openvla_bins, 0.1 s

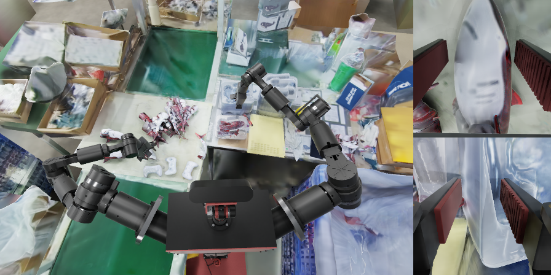R 190 -212 1442, 1 17 99, 0 -99 17, 39. L -343 101 1418, 6 28 96, -66 73 -17, 65. Camera 1318, -2 -47 -88

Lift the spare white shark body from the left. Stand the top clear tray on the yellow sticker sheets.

128 128 128 128 128 128 78 129 128 128 128 128 128 171
